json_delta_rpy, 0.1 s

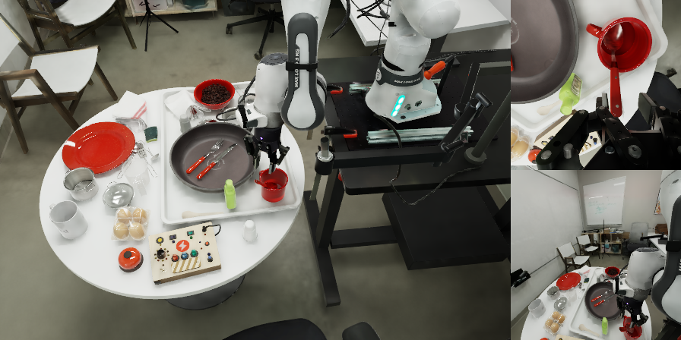R 407 147 178, 9 17 -98, -83 56 2, 44. Camera 513 874 1072, -7 -63 -78, -99 12 -1

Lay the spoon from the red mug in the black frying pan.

{"arm": {"position": {"x": 0.1, "y": -0.2, "z": 0.3}, "grip": 0.49}}
